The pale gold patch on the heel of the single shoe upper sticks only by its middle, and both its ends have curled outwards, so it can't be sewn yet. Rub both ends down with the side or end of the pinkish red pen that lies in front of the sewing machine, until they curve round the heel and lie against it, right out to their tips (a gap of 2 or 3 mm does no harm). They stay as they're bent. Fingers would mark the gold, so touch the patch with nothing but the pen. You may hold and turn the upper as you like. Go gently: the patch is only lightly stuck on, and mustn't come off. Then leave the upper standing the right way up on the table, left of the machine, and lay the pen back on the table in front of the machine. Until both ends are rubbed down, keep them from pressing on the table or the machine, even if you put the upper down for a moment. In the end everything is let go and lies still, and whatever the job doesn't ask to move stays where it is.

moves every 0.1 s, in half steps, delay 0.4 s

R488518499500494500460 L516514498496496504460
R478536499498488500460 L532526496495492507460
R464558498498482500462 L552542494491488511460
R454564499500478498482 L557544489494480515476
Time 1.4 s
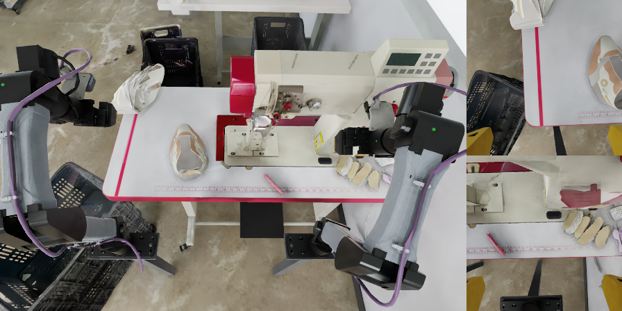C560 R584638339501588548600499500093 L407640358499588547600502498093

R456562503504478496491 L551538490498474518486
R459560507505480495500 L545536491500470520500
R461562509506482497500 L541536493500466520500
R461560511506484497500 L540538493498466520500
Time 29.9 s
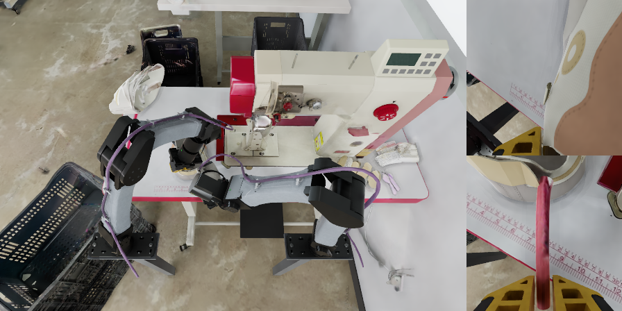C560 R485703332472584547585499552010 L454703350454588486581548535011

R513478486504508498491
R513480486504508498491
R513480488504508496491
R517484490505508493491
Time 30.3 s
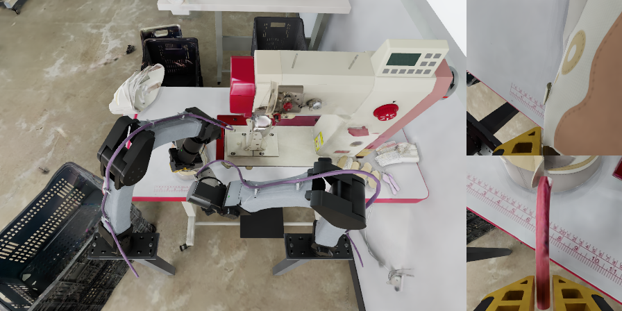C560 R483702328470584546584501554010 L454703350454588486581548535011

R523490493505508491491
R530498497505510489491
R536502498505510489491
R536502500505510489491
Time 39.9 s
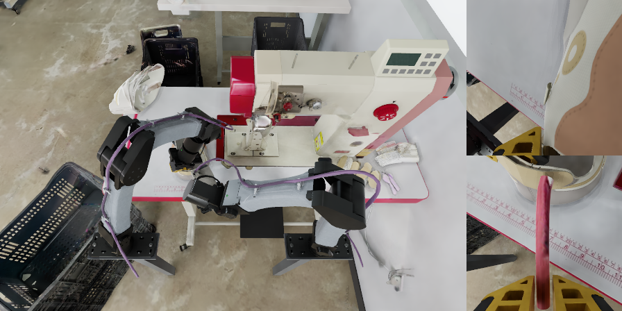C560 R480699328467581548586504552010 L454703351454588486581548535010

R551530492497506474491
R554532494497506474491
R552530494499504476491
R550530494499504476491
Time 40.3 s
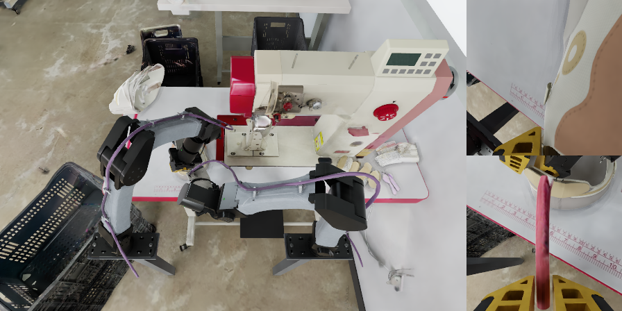C560 R476694326463579549586508551010 L454703351454588486581548535010

R546528495499502478491
R541526493498502480491
R533524492498500482491
R527520493498500486491
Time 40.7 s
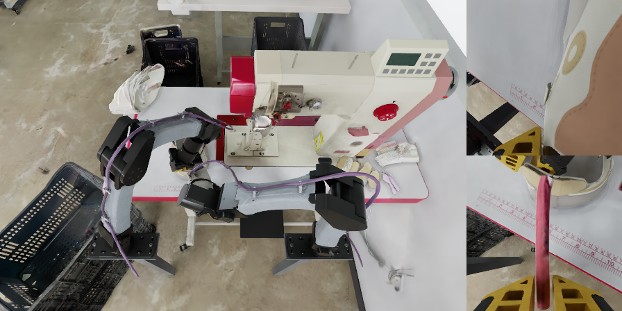C560 R477695326466580549586506550010 L454703351454588486581548535010

R520516496499500490491
R512512499
R504506500
hold
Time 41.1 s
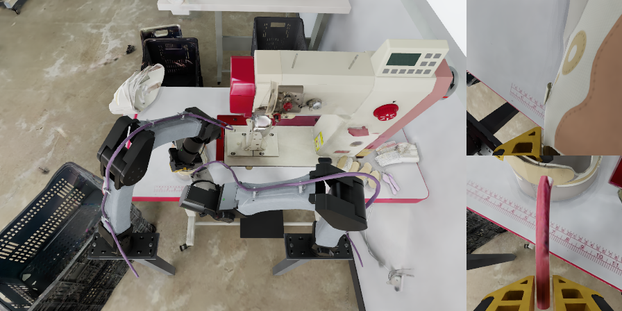C560 R481697325472582549587500549010 L454703351454588486581548535010

hold
hold
hold
hold
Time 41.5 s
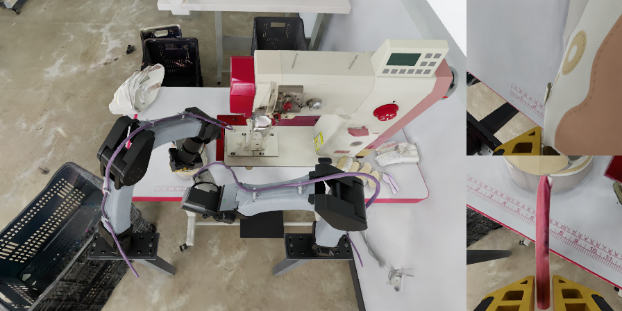C560 R483698325474583549587498549010 L454703351454588486581548535010

hold
R486502504
R474506505
R457508509500498502491
R439498511501498508491
R429482512501498512491
R431476510501498512491
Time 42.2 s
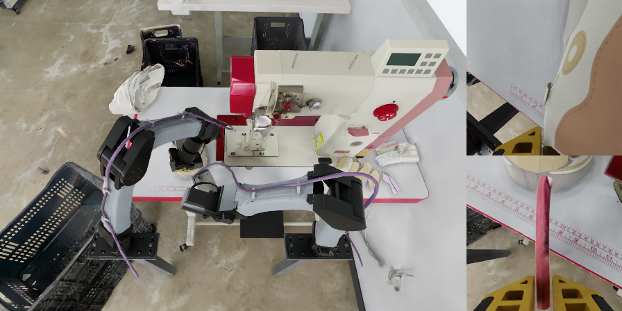C560 R483701325476584549587496549010 L454703351454588486581548535010

R437474509501498512491
R447478508501498510491
R457480509501498508491
R463480510501498506491
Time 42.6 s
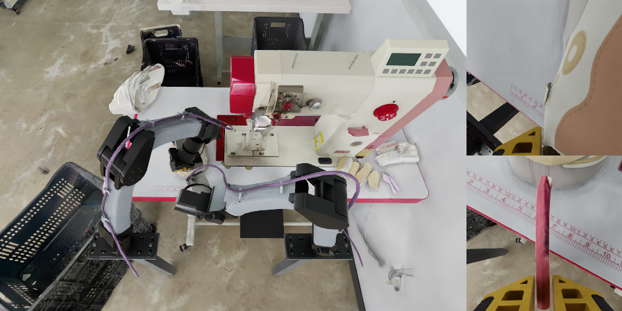C560 R477703326477584549587495549010 L454703351454588486581548535010

R467478510501498506491
R473478511
R480482514
R482484516
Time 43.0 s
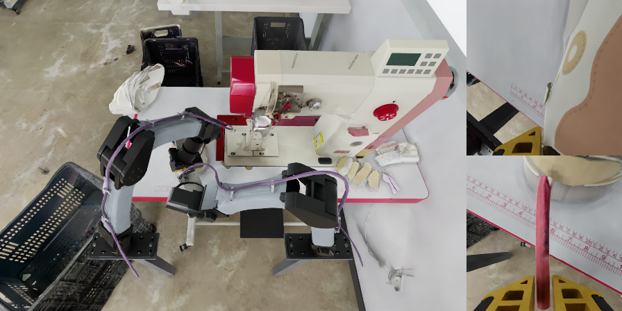C560 R472703327476584549587497549010 L454703351454588486581548535010

R480484516
R480482520
R480480520
R482482520
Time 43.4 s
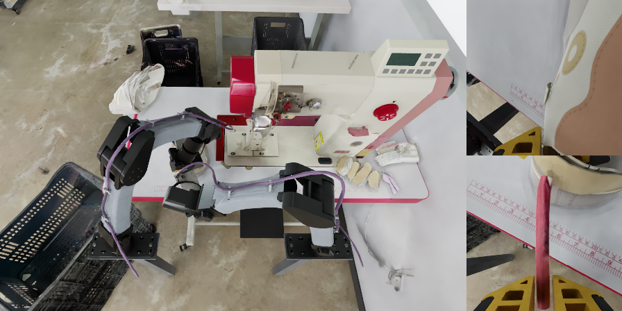C560 R470702327475583549587498549010 L454703351454588486581548535010

R484484516
R484484514
R484482514
R484482514
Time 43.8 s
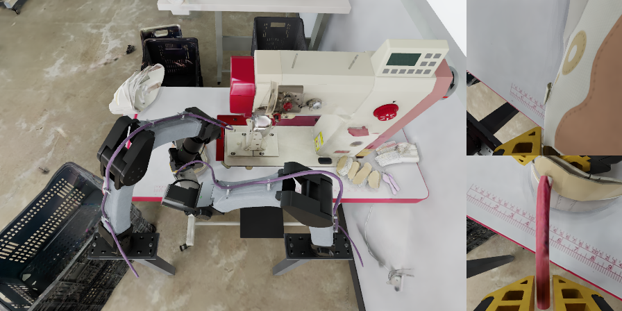C560 R469702328475583549587497549010 L454703351454588486581548535010

R485484514
R487486514
R491488511
R493490509
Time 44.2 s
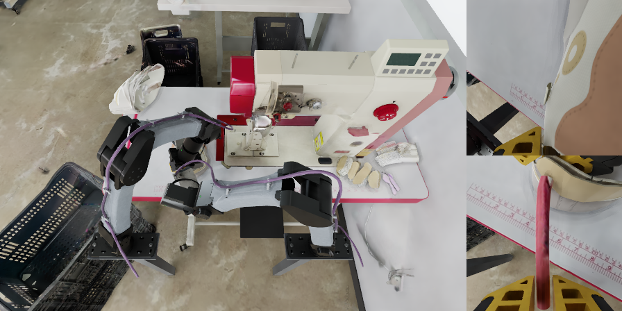C560 R469702329475584548586497550010 L454703351454588486581548535010

R495492509
R497494506
R497494506
R497494506
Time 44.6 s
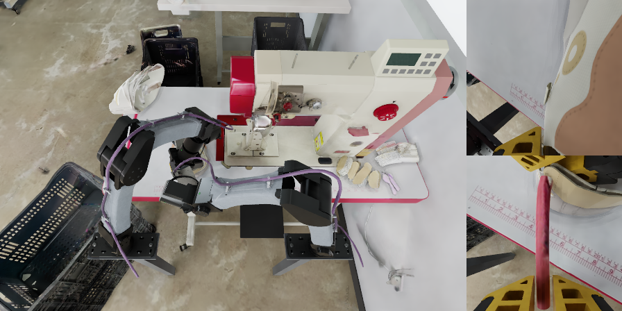C560 R468701329474584547586498551010 L454703351454588486581548535010

R497494506
R496494504
R496496504
R498496504
R498496504
R500496504
R500498504 L504502498
L504502498
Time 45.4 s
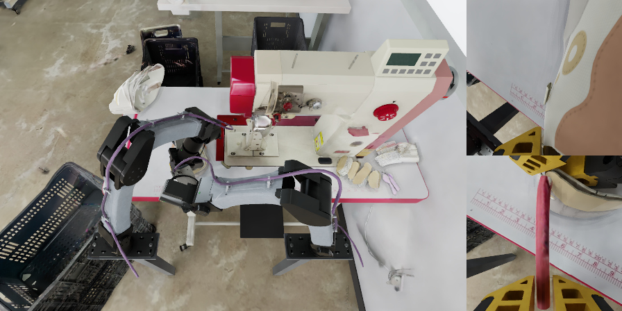C560 R467700330473584547586499551010 L454703351454588486581548535010

L504502498
L504502498
L504502498
L504502498
L504502498
R498498498 L504502498
R495498495 L504502498
R493498489 L504502498
R490498483 L504502498
R495502470 L504502498
R501506458 L504502498
R513506452 L504502498
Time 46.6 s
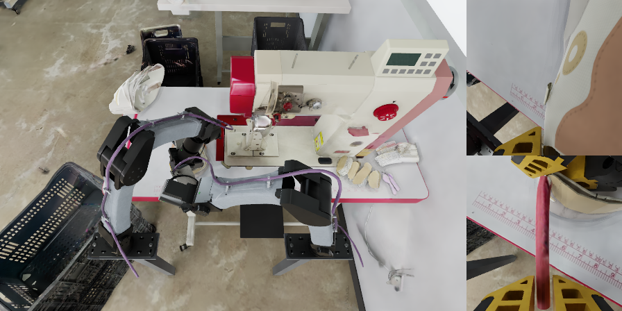C560 R467700330473583548586499551010 L454703351454588486581548535010

R526508449494496497491 L504502498
R541510451489494495491 L504502498
R551512454487492493491 L504502498
R553510458487490493491 L504502498
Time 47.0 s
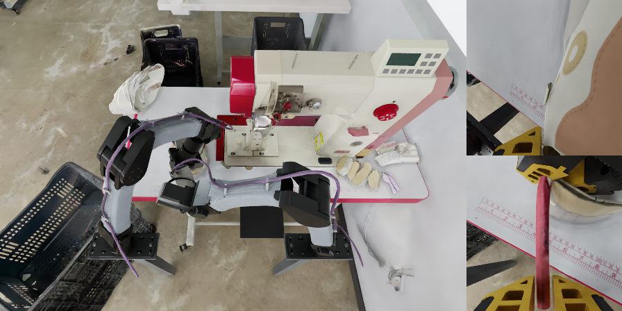C560 R466699329473581553588498548010 L454703351454588486581548535010

R548512458487490493491 L504502498
R542514461485490494491 L504502498
R538514463485490492491 L504502498
R538514465485490492491 L504502498
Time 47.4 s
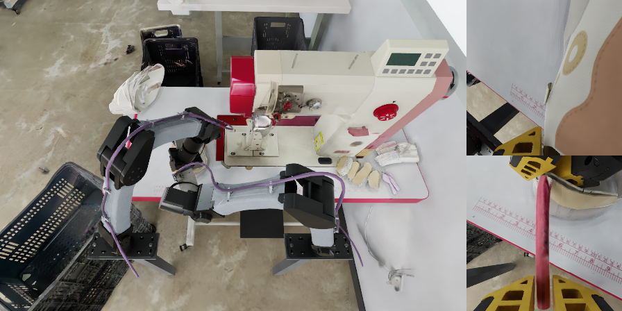C560 R470698328473579555588498547010 L454703351454588486581548535010

R540514467485490492491 L504502498
R541516469485488492491 L504502498
R532516466485488492491 L504502498
R524518463485488494491 L504502498
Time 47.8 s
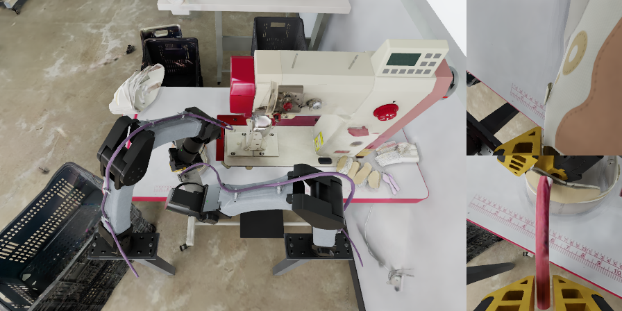C560 R472698328473579555589498546010 L454703351454588486581548535010

R520518461485486494491 L504502498
R520518461483486492491 L504502498
R520518461483486492491 L504502498
R519516459483486492491 L504502498
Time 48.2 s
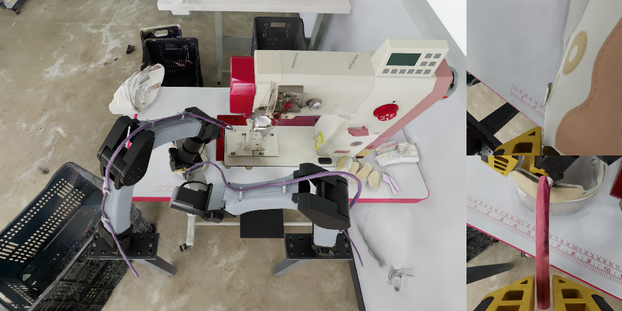C560 R475697329474579556589498545010 L454703351454588486581548535010

R516518462483486492491 L504502498
R512518466485488492491 L504502498
R509518473487490493491 L504502498
R505516477489492495491 L504502498
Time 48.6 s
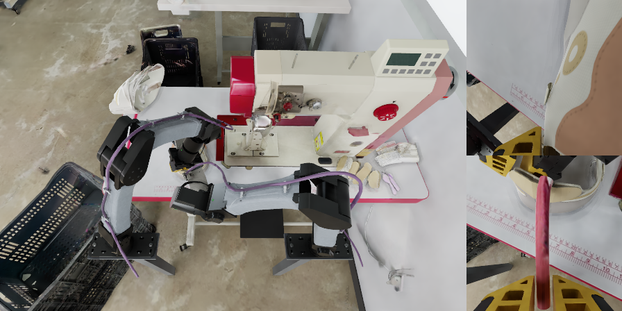C560 R476697328473579555589498546010 L454703351454588486581548535010

R502508484494496497491 L504502498
R497502490 L504502498
R498498496 L504502498
R496496502 L504502498
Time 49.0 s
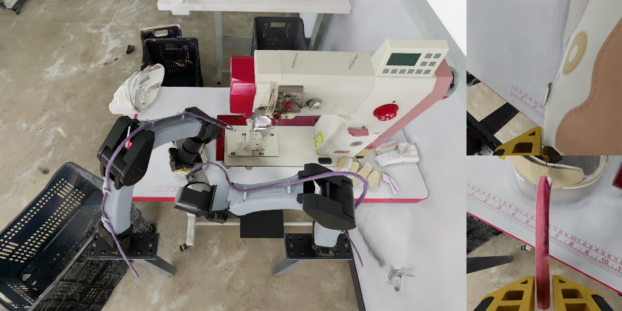C560 R478699326474583550587498549010 L454703351454588486581548535010

R496496504 L504502498
R495496505 L504502498
R495496505 L504502498
R496496504 L504502498
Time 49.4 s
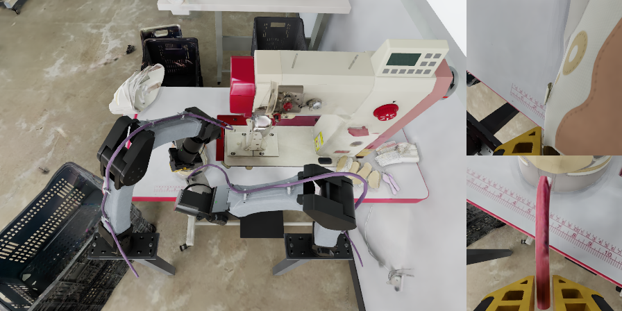C560 R478700324474584548586498550010 L454703351454588486581548535010

R494496503 L504502498
R496496502 L504502498
R496496502 L504502498
R496496502 L504502498
R485498506 L504502498
R473500509 L504502498
R463504512 L504502498
R463520514 L504502498
R479528510499502492491 L504502498
R487528512499500492491 L504502498
R491524513499500492491 L504502498
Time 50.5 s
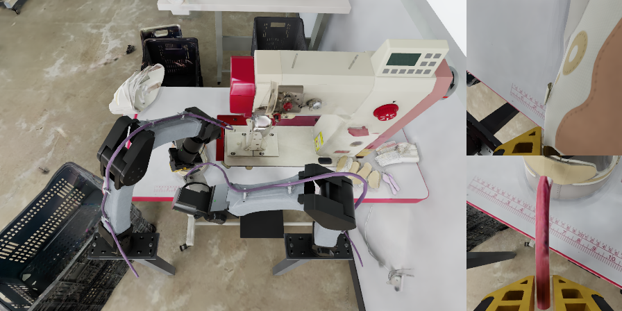C560 R474696325470582549586502550010 L454703351454588486581548535010

R490522515499500492491 L504502498
R492522517499500492491 L504502498
R498524518499500490491 L504502498
R502524518499500490491 L504502498
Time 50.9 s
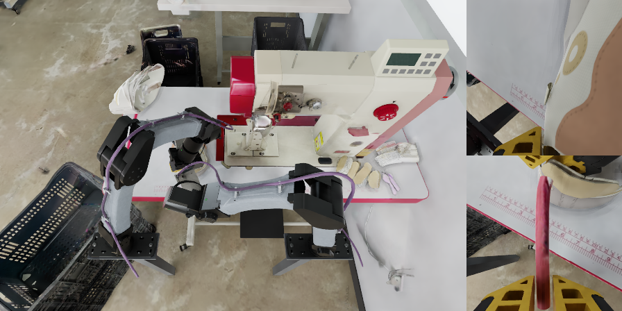C560 R469697325470582549586502550010 L454703351454588486581548535010

R502526520499500490491 L504502498
R504526520499498490491 L504502498
R504526520499498490491 L504502498
R504526518499496490491 L504502498
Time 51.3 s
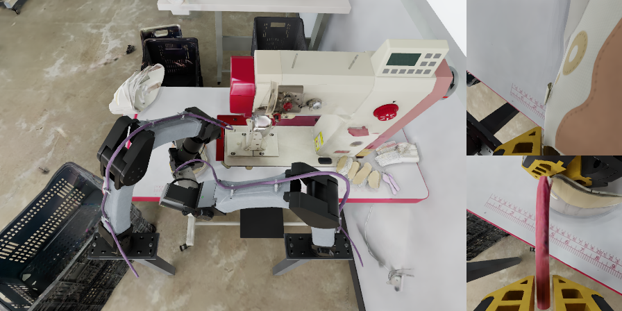C560 R467696327470582549587503549010 L454703351454588486581548535010

R502524518499498490491 L504502498
R502524520499498492490 L504502498
R502522518499500492491 L504502498
R504520518499500494491 L504502498
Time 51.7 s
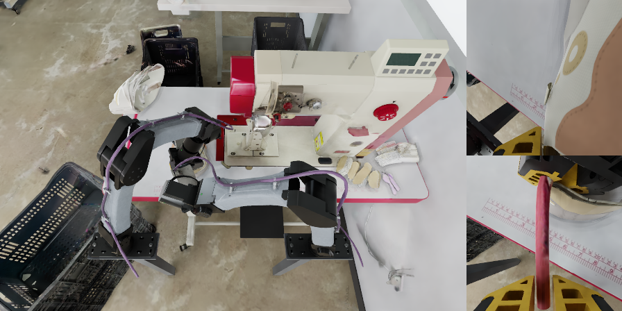C560 R467697329470582549587502549010 L454703351454588486581548535010

R504520518 L504502498
R504522518 L504502498
R504520518 L504502498
R502520516 L504502498
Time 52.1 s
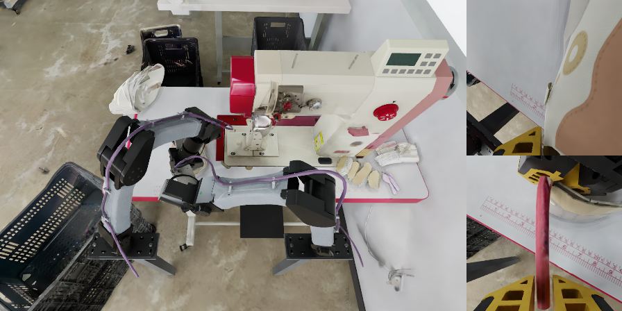C560 R467697329471583548586501550010 L454703351454588486581548535010

R504516516 L504502498
R505512511 L504502498
R507506509 L504502498
R507502509 L504502498
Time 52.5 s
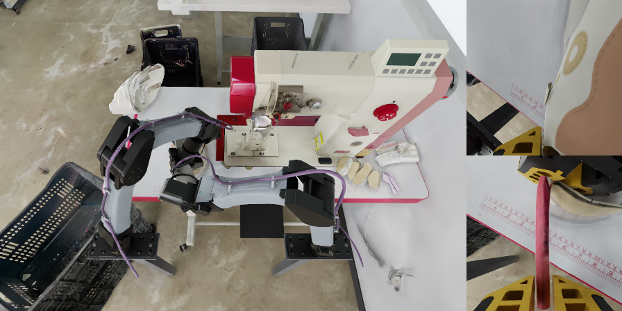C560 R467698330471583547586500552010 L454703351454588486581548535010

R507502507 L504502498
R507500507 L504502498
R507500507 L504502498
R507500505 L504502498
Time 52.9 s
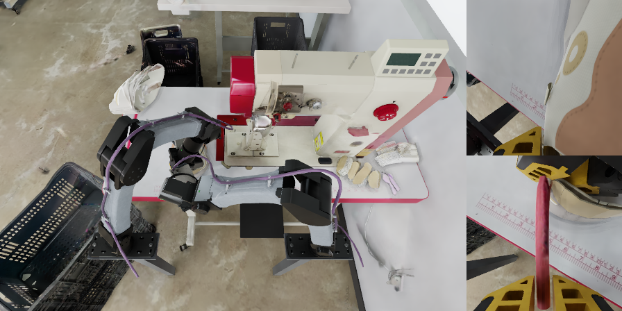C560 R466700330472584547586500552010 L454703351454588486581548535010

R507500505 L504502498
R507500505 L504502498
R507500505 L504502498
R507500505 L504502498
R507500505 L504502498
R507500505 L504502498
R507500505 L504502498
R507500505 L504502498
R502500500 L504502498
R499500494 L504502496
R496500486 L504502498
R493500479 L504502496
R496500466 L504502496
R499500454 L504502496
R514500448 L504502496
R526502443500494496491 L504502496
R538500447496490496491 L504502496
R537486455494490501491 L504502498
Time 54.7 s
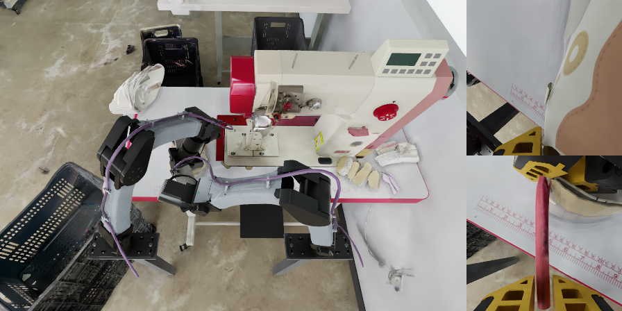C560 R466699330473582550588500548010 L454703351454588486581548535010

R523474459493486505490 L504502498
R507472459491484507490 L504502496
R499478458489482507490 L504502496
R493482457487480508490 L504502496
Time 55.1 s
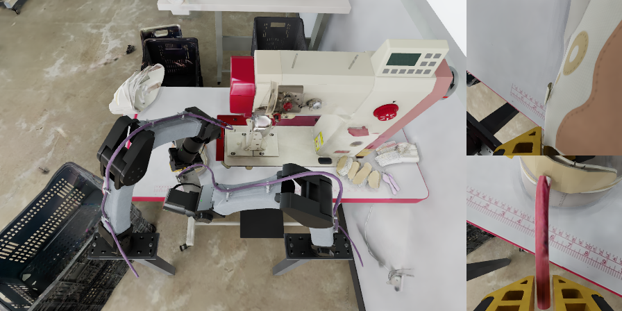C560 R475703328480582554590494544010 L454703351454588486581548535010

R491482455487480508490 L504502496
R489480455487478510490 L504502496
R487478455487478510490 L504502496
R483480456487478510490 L504502496
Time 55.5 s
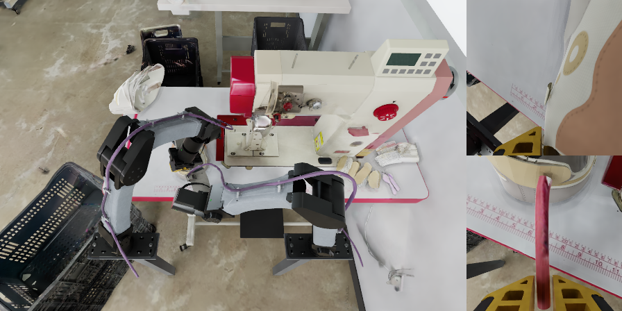C560 R480702329481581555591492542010 L454703351454588486581548535010

R473480455487478510490 L504502496
R470484451487476510490 L504502498
R468484451487476510490 L504502496
R468484451487476510490 L504502498
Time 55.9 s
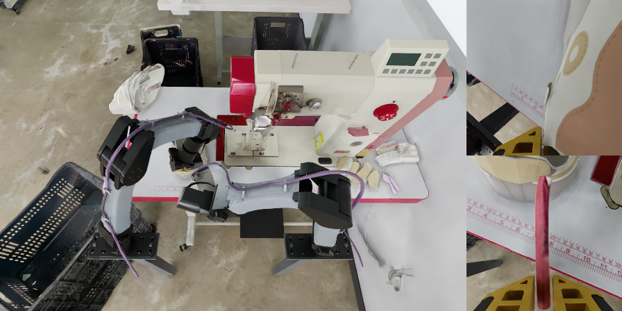C560 R483701330482581556591492541010 L454703351454588486581548535010

R466482452487476510490 L504502496
R469486455487478510490 L504502496
R473496459487482506490 L504502496
R480504468488486503491 L504502496
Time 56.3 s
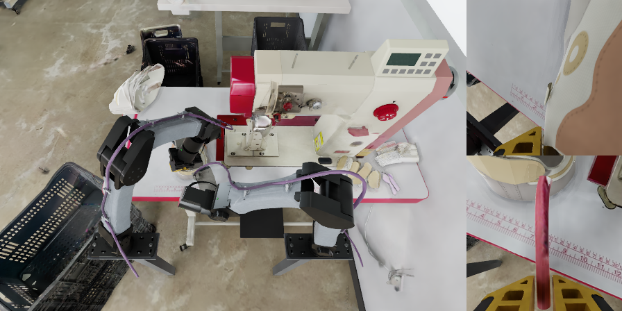C560 R484701330482581556591492541010 L454703351454588486581548535010

R490506479490492501491 L504502496
R493504489494496501491 L504502496
R495502495 L504502496
L504502496
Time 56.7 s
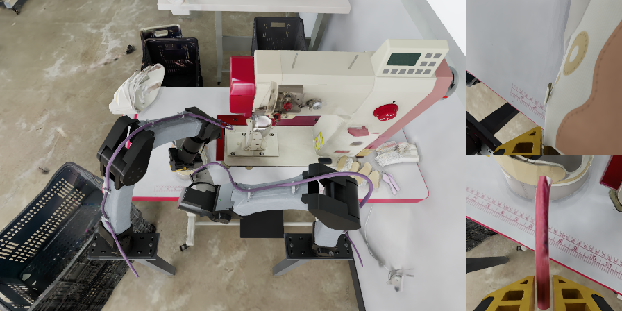C560 R481698326475582552588497548010 L454703351454588486581548535010

L504502498
L504502496
L504502496
L504502498
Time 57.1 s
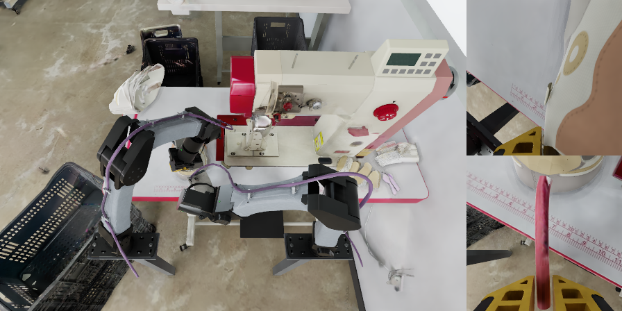C560 R480699324474583548587498550010 L454703351454588486581548535010

L504502496
L504502496
L504502496
L504502496
L504502496
R521494504 L502502498498502500522
R545492503 L498502500500500502522
R575490505 L500502498498500500517
R597490507
R604490510
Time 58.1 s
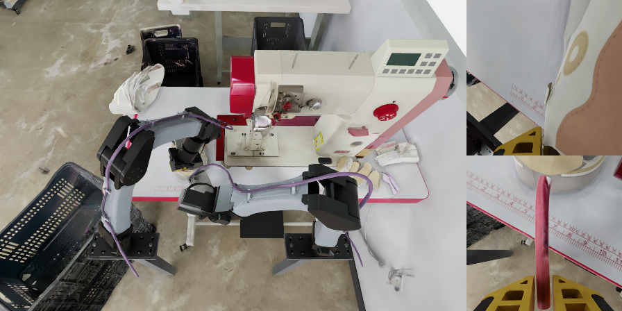C560 R480699324473583548587499550010 L454703351454588486581548535013

R576498511
R574510514495496495491
R582524515491492491490
R601530519489490489491
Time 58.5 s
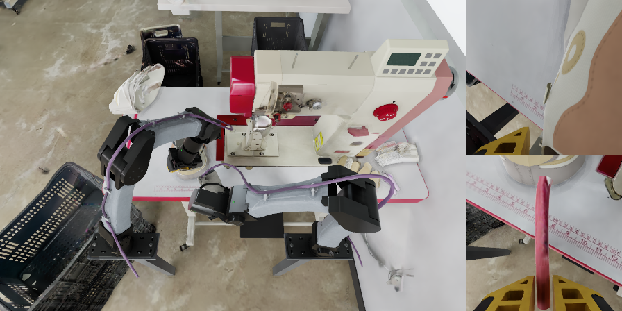C560 R491696324472582549587499550010 L454703351454588486580548535030

R574522512491492493491
R567522508491488493491 L502494500502500498500
R573528508489486491491 L504490502
R592536511487486491491 L506486503503500494500
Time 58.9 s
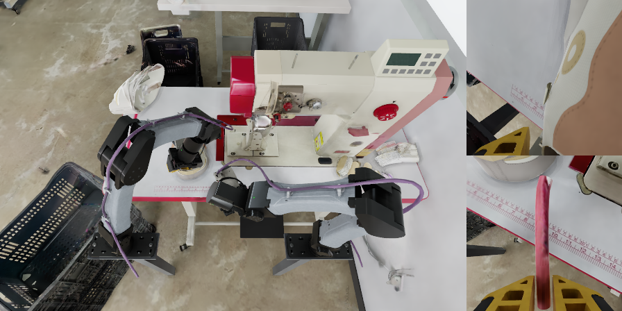C560 R503696328474584548587499550010 L454703351454588486580548535030

R569528508489488493491 L506486503503500494500
R567528502489484493491 L511478505507502491500
R571532502487480491491 L517470506509502487500
R591536506485482490491 L521462508512504482500
